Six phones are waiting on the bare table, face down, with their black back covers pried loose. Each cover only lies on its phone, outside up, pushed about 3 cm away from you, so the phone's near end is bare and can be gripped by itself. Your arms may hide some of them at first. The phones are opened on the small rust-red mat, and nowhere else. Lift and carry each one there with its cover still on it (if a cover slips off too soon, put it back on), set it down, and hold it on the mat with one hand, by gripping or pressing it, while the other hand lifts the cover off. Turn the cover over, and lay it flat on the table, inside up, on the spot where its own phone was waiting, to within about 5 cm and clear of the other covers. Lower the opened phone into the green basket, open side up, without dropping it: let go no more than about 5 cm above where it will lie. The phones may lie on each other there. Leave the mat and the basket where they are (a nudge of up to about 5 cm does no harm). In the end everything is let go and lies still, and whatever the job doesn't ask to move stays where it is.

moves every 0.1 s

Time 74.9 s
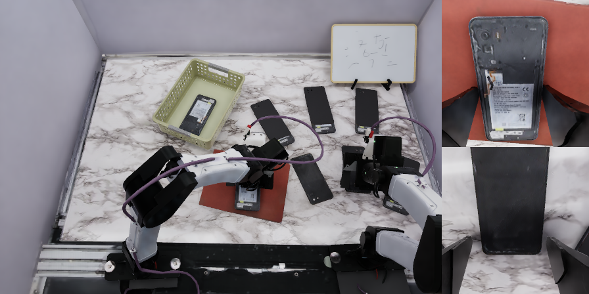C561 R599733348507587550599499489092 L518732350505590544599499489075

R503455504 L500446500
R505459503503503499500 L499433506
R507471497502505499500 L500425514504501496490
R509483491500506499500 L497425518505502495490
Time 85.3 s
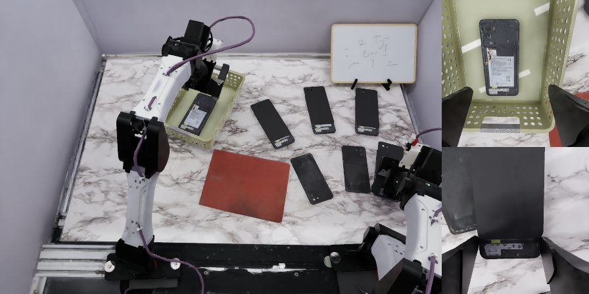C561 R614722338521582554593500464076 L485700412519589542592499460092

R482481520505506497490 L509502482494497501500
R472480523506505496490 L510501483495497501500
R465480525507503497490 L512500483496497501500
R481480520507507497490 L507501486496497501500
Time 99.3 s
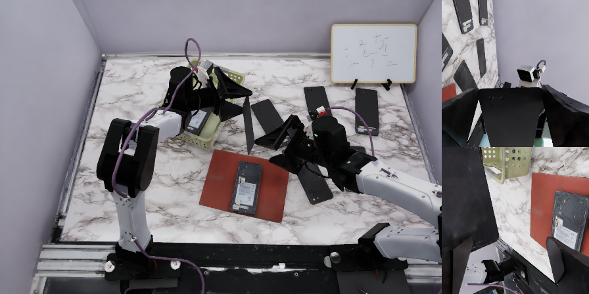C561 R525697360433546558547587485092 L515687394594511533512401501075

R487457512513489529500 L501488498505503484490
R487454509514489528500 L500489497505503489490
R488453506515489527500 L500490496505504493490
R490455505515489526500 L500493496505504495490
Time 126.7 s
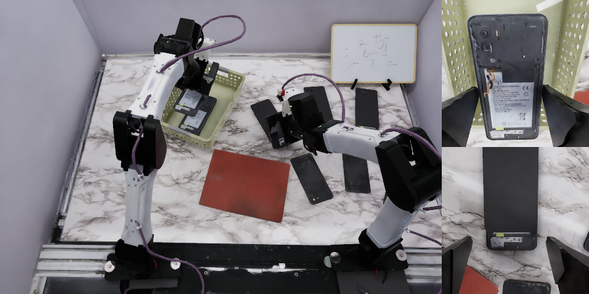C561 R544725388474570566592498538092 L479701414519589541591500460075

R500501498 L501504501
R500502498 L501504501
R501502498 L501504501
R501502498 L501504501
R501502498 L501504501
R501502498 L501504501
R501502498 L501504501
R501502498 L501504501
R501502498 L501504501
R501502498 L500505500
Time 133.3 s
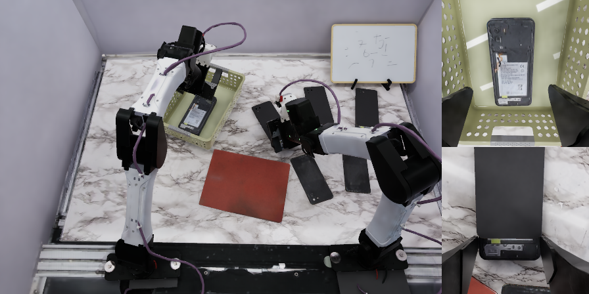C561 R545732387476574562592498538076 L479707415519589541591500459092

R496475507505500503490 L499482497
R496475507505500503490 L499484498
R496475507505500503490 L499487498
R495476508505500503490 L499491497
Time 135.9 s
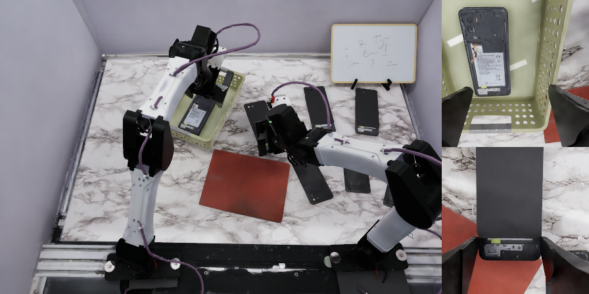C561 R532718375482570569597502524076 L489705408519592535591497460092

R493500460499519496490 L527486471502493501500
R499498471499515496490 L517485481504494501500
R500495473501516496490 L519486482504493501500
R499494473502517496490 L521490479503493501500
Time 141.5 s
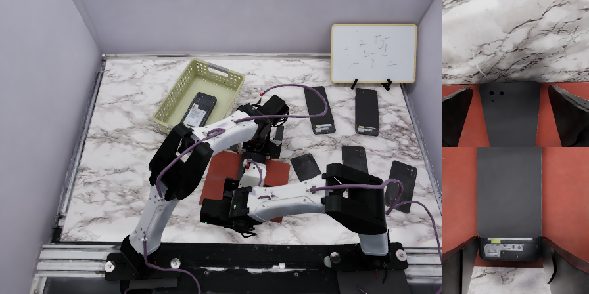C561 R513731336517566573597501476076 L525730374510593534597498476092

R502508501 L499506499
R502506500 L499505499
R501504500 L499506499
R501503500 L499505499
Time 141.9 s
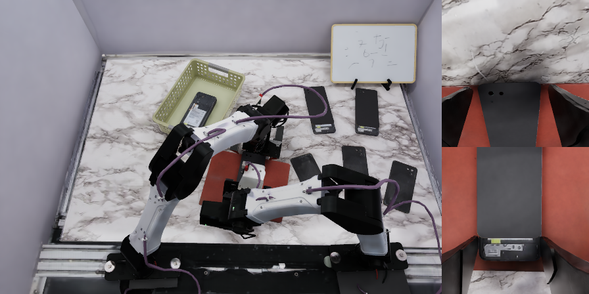C561 R513732336518565574597500477076 L525731374510593534597498476092

R501502500 L499504499
R501502500 L499502499
hold
R500502499
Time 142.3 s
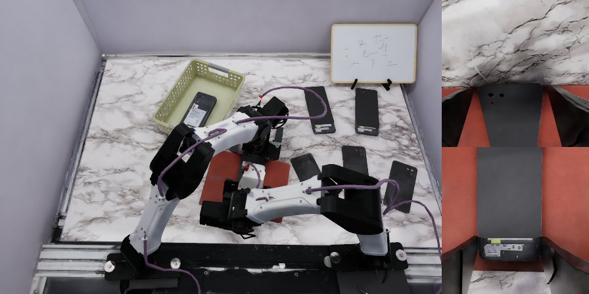C561 R513732336518565574597500477076 L524732374510594533597499476092

R500502499
R500501499
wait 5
R500501499 L500499500500499500470
R500501500 L500499500500499500470
L501498500500499500478
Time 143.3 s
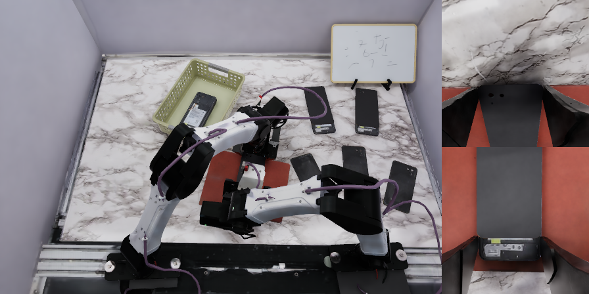C561 R513732336518565574597500477076 L524732374509594533597499476075

L500499500500500500487
L501494503500500500487
L501489505500500500487
L503476510
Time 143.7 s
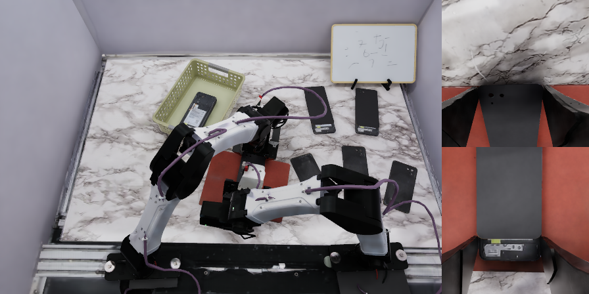C561 R513732336518565574597500477076 L524732374509594533597499476075

L505464515
L505462515
L500469512
R500500500499500500518 L491481504497500499490
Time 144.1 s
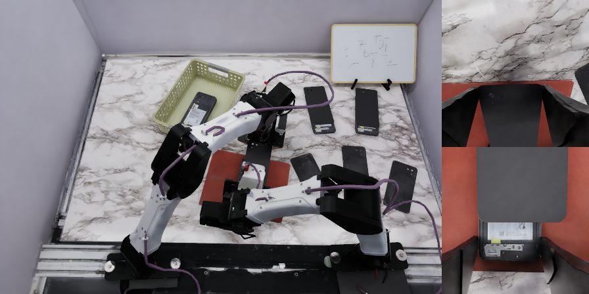C561 R513732336518565574597500477076 L529720378512592537597496476075

R500500500499500500518 L487488501496500495490
R500497500500500500516 L484486502495499487490
R500492500 L484478502496499479490
R499481500501498504500 L488462508499499472490
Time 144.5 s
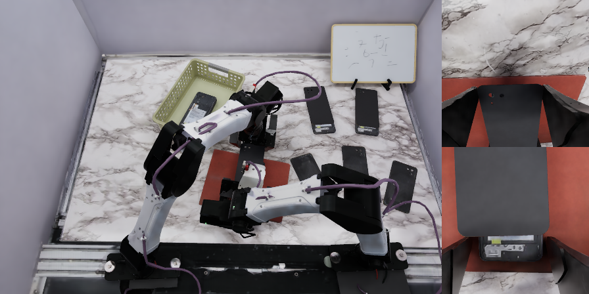C561 R513733336518566573597500476092 L522722377516594529598489481075

R499469500501497508500 L494450514502499467490
R500457501501494515500 L500447518504499465490
R498447502501493523500 L503453516503500465490
R501445504501492527500 L505458515501501465490
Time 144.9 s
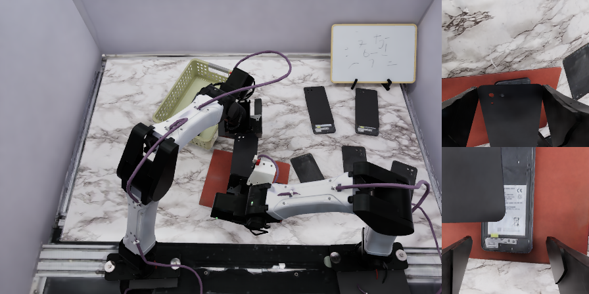C561 R516723336507569572597512479092 L517712381539586531592463485075

R502447505501491528500 L507459514500501465490
R504450508501490528500 L510456515501500465490
R504452510501490528500 L511453515502500465490
R501452513501489529500 L511449514503500464490
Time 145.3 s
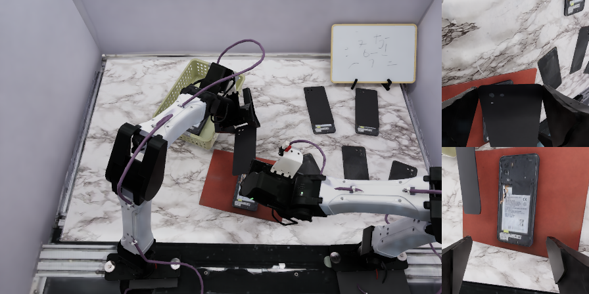C561 R522710338484568571591538484092 L517706385559574531580440491075

R496452515502489529500 L510446515503500464490
R492455518502488530500 L507447514503500464490
R489457520502487530500 L506446514503500464490
R488461523502486530500 L504448511504501464490
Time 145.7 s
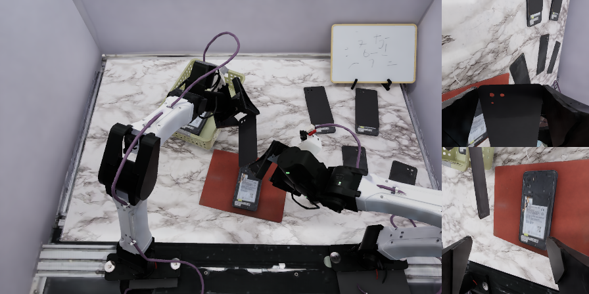C561 R525699345463562569578561487092 L517700390576556533560420497075

R486462524503485531500 L503448510504501464490
R484464522503485530500 L502450508505501465490
R484465519504485530500 L502451506506502467490
R483466517505485528500 L502455504507502469490
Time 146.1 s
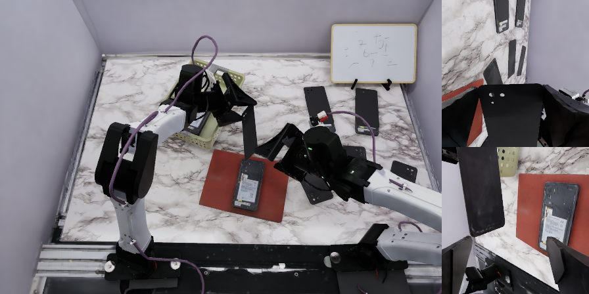C561 R526694353445553565562578489092 L517694393587535536537407502075

R484468516506486528500 L501459503508502472490
R486472517506488526500 L500465501507502473490
R489477518505489525500 L499472499505503475490
R492480518504491524500 L499478496504504478490
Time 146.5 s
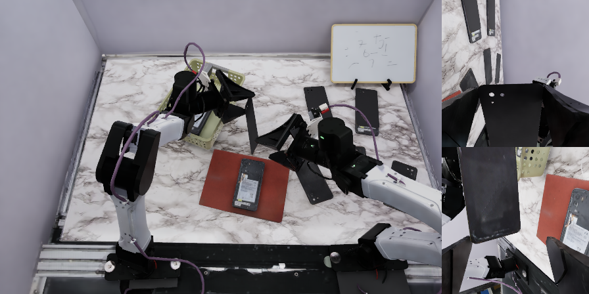C561 R524690358429538560544589496092 L517689395590515541516401501075

R494482518504492523500 L499480494504505481490
R494482515504494521500 L498479493505506484490
R495482513504494520500 L498478493506506488490
R496483512504496519500 L498480493505506491490
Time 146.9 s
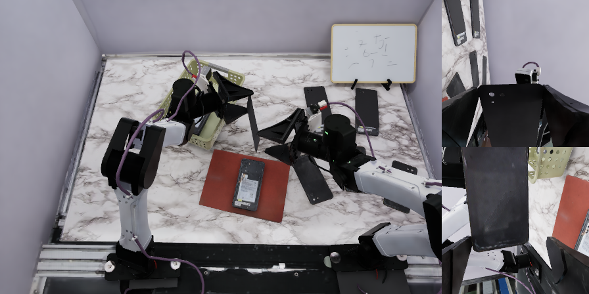C561 R524689362420525555528596498092 L517688395591504542504400501075

R498484512504496518500 L497483492505506494490
R500486512503497519500 L497487492504506496490
R501487513502497520500 L497490492503505497490
R501488510502498518500 L498492493503505497490
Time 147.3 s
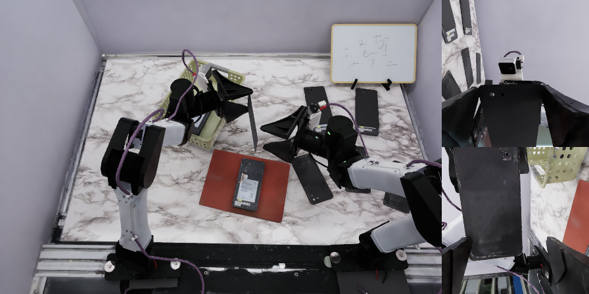C561 R525690366417515553514599495092 L517685394592500538500400499075

R497481504505496517500 L498496497503502499490
R495473499508495513500 L498499500
R496473499508496510500 L498502502
R497478499507497507500 L499503503
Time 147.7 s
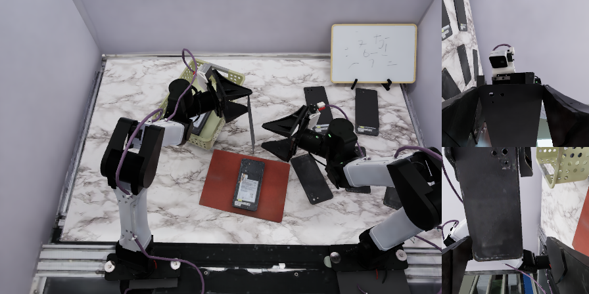C561 R525689367415507552506600495092 L516684393593497536498400497075

R497483499506498505500 L500502503
R497485500505498504500 L500502503
R498488500505499503500 L500502502
R498491501503499502500 L500502502
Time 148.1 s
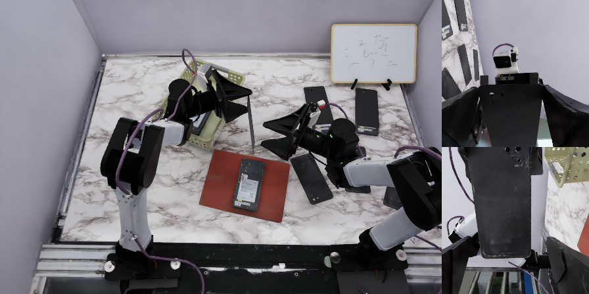C561 R524686366414503551502600499092 L516684393593497536498400497075

R498494502 L500502502
R498496502 L500501502
R498497502
R499497502
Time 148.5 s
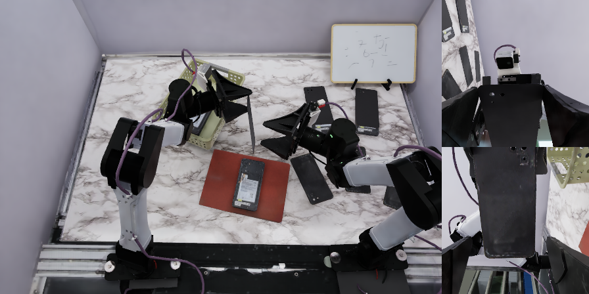C561 R524685366414502550502600500092 L516684393593498537499400497075

R499498501
hold
hold
hold
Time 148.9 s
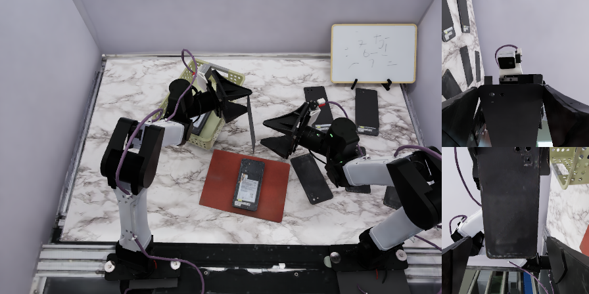C561 R524684367414501550501600500092 L516684393593499537499400497075

hold
R495500497500500500500
R490500494500499501500
R491499495
R488499494
R490499495
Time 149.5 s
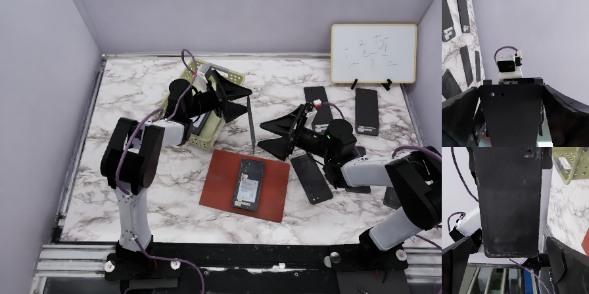C561 R522684364412501548501600500092 L516684393593499537499400498075

R489499496
R490499496
R491499497
R494499498
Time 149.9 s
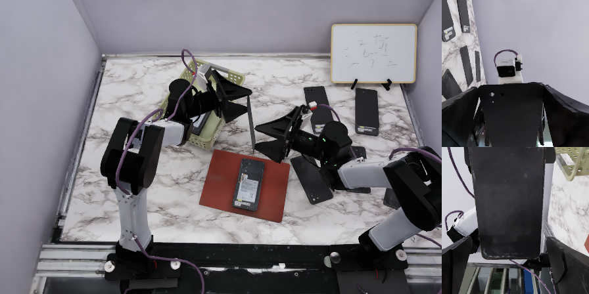C561 R518684363412501548501600500092 L516684393593499537499400498075

R494499498
R494499498
R495499498
R497500499
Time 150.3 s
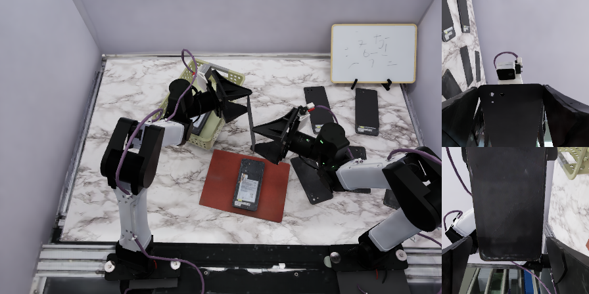C561 R517684362412501548501600500092 L516684393593499537499400498075

R499499500
hold
hold
hold
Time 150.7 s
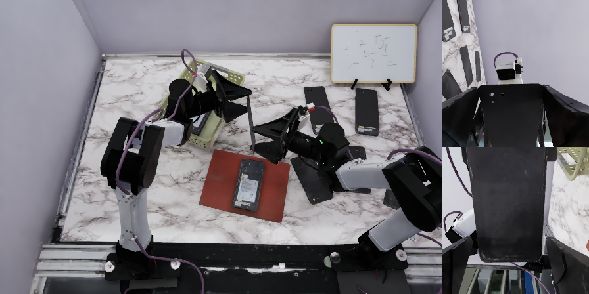C561 R517684362413501549501600500092 L516684393593499537499400498075

hold
hold
hold
R500501499500499500469
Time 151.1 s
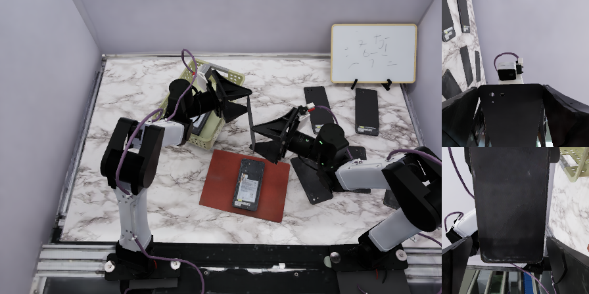C561 R517684362413500550501600501088 L516684393593499537499400498075

R500502499499499500469
R500502499499499500477
R500501499500499500487
R500501499500499500487
R500501499500499500487
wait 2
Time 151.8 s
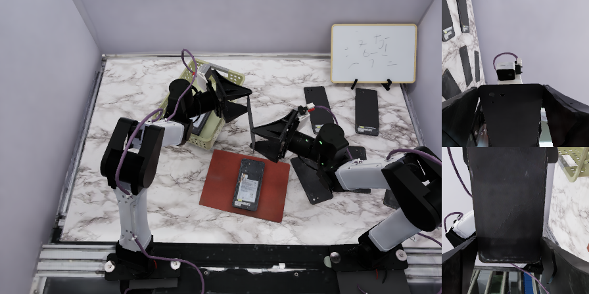C561 R517684362413500550501600501075 L516684393593499537499400498075

hold
hold
L500500500501500500518
L500500500501500500518
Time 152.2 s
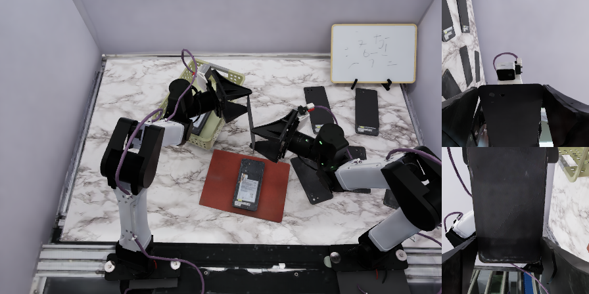C561 R516684362413500549501600501075 L516684393593499537499400498083

L500500500501500500516
hold
hold
hold
hold
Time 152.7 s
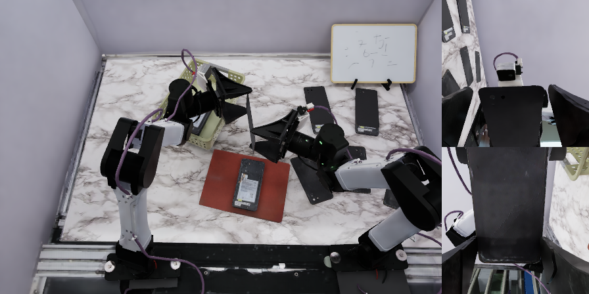C561 R516684362413500549500600501075 L516684393593498537499400497092

R501501500
R502501500 L499500500
R508501501501500495490 L496501499500500504500
R513501501501499491490 L492501500500500508500
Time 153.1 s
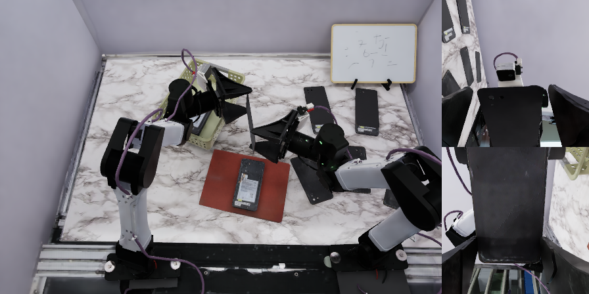C561 R517685362413502548502600500075 L516684393593499537500400496092

R517501502503498486490 L489501499500501513500
R519498503505497484490 L486499500501501516500
R516497505506496482490 L486499500501501518500
R513499508506495480490 L488503498501502520500
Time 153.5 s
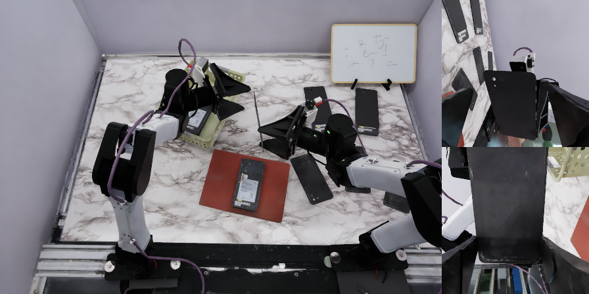C561 R522685364413512548515599502075 L513682394592509538513401491092

R511502509505494478490 L489509494499502521500
R511503510505494477490 L489513492498502523500
R512504510505494476490 L490514487497501524500
R513504510505494475490 L490513484498500525500
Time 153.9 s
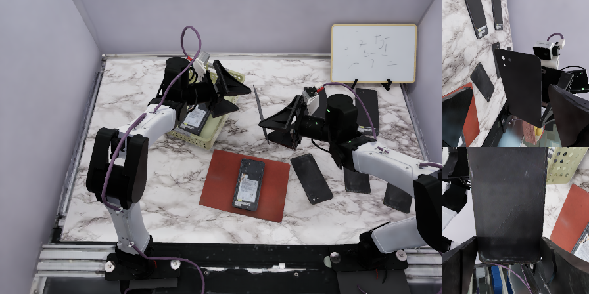C561 R525685369415526546533594508075 L512682393590525537531406488092

R515506511505493473490 L493513475498500527500
R516509512505493471490 L497515468499501529500
R518520514504493468490 L501521460499502531500
R520531515503494466490 L501527456500502532500
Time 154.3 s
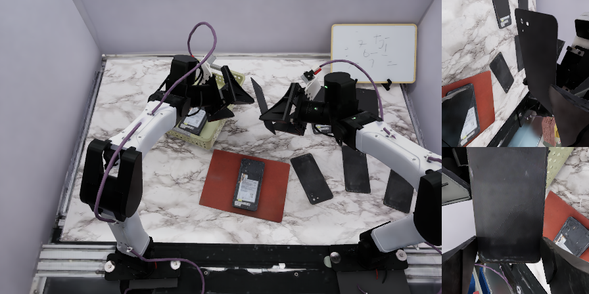C561 R527684374420542543553583517075 L512684385581545537553417484092

R522541514503495467490 L499535457499500531500
R523543513503495468490 L497541459499499531500
R520535509503496474490 L494542467498498525500
R519532510504496476490 L493550467497498525500
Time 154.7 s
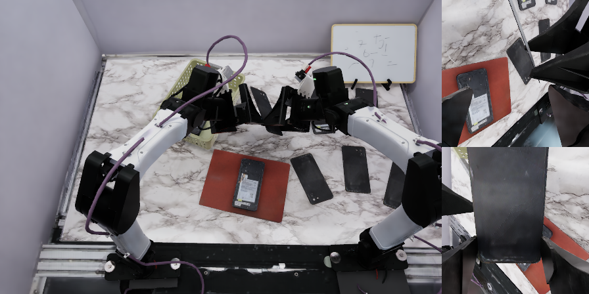C561 R531697378432561541572566520075 L516690374570560538570432479092

R517530512505496477490 L493553468497498525500
R515529513506495478490 L493549470497498524500
R515531515506495477490 L495547468498498524500
R515532514506495477490 L496547467499498524500
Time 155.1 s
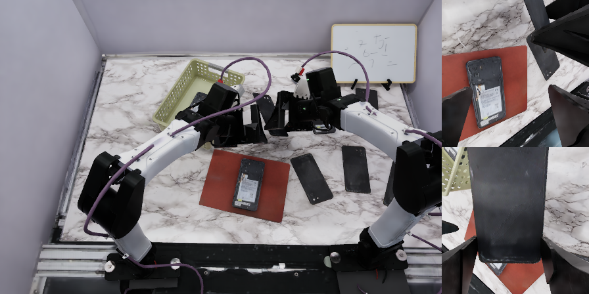C561 R536707382444572541583551524075 L519701366558572538581447477092

R513528513506495478490 L494546469499498523500
R512527513506494478490 L491547470499497524500
R512524513506494478490 L491545473499497524500
R511521514506495479490 L489545475499496523500
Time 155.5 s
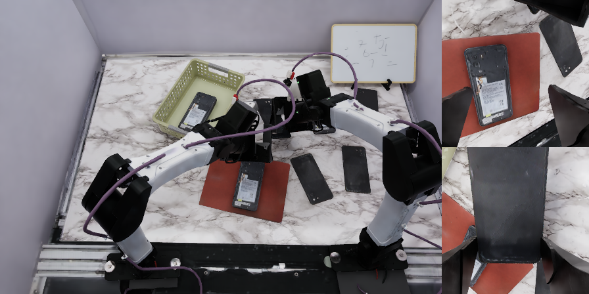C561 R539717386456579542589534529075 L522708358547578541588461473092

R509515510504496483490 L486543480497496520500
R509511508504496484490 L484541482496495521500
R508508507504496484490 L483537484497495520500
R507507507504496484490 L485534484497495520500
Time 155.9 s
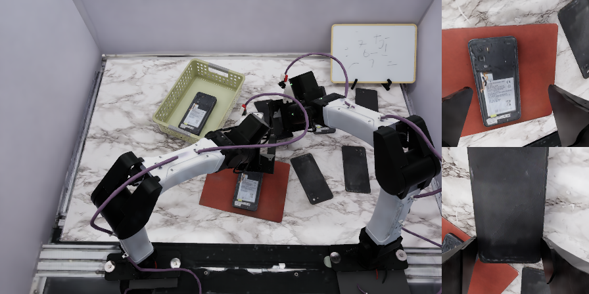C561 R541722389466583544592521532075 L522715355535583543593474473092

R506506506503496485490 L488529485497496518500
R506506504502496487490 L488524488497496516500
R506503503501497489490 L489518492498496513500
R506502502502497488490 L489514494499495513500
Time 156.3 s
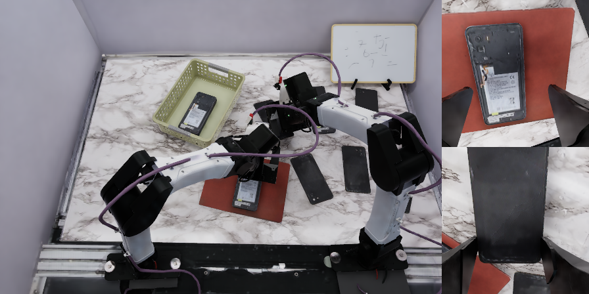C561 R542725390472585545593512535075 L522720351527587542595484472092

R505502503502497487490 L490514493500496515500
R505503502502497485490 L491515492500496517500
R504502502502497487490 L490515492499496515500
R505500500501498490490 L488513494498496512500
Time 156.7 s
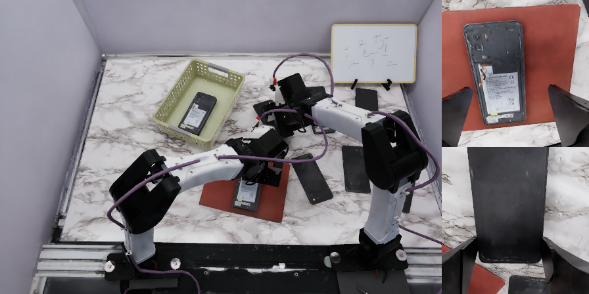C561 R542727391479586546593503537075 L523722350520588544596492471092

R505497499500498493490 L486510496498496509500
R505496500500499495490 L486509499498495508500
R504496499500499495490 L488508499498496507500
R503496500500499496490 L489508499498496507500
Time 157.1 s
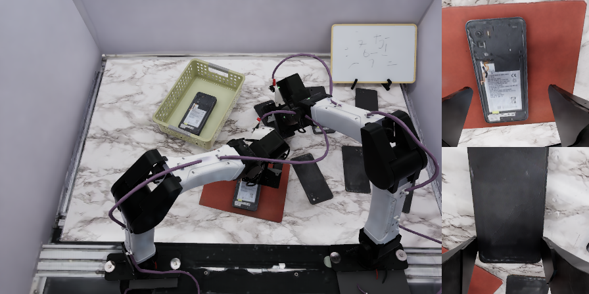C561 R543727391481587546593501537075 L522722350517588544596495472092

R502496500500499496490 L490508498498496506500
R501498499 L491506498499497504500
L494503499
R500502498 L498501500
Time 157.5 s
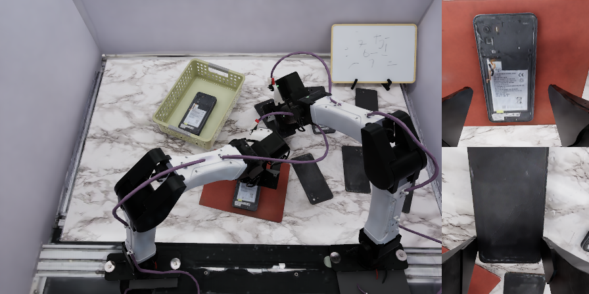C561 R544726391483587546593498538075 L520724349512589543597499475092

R500501499
R500501500
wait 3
R499506501 L498506498
R499510501501500501490 L497511496
